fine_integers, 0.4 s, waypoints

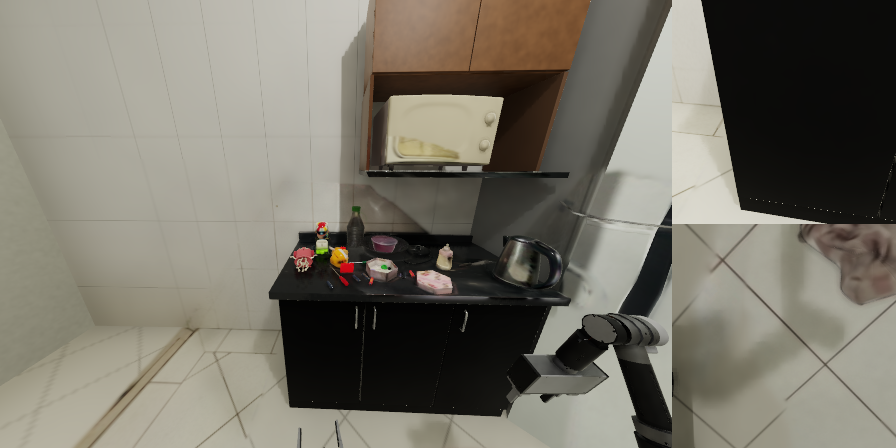R 466 -511 -87, 19 1 -98, -1 -100 -1, 82. L 414 39 -113, 97 15 -19, 16 -99 0, 82. Base. Head 0 17. Camera 125 1 495, 96 -1 -29, -1 -100 0
46638,-51119,-8710,-31179,111,-3051,8197,41357,3917,-11284,-23473,-1878,-19326,8200,0,0,0,0,2984

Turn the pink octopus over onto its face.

46640,-51116,1066,-31178,120,-3051,8197,41371,3918,-1502,-23472,-1879,-19330,8198,1,3,-1,0,2983
